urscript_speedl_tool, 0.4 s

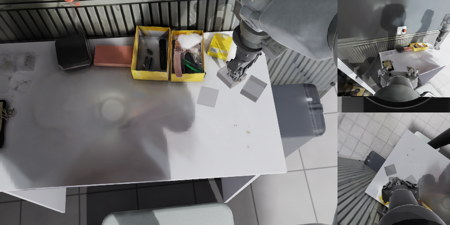R 185 856 440, 0 100 1, -74 1 -67, 20. L -459 715 143, 25 58 77, 96 -2 -29, 89. Camera 915, 0 93 37, 100 0 0

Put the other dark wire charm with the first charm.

speedl(in_tool([-0.025, -0.026, 0.005, 0.00, -0.01, -0.04]), a=5) # right
rq_move(218) # right
speedl(in_tool([0.000, 0.000, 0.000, 0.00, 0.00, 0.00]), a=5) # left
rq_move(0) # left
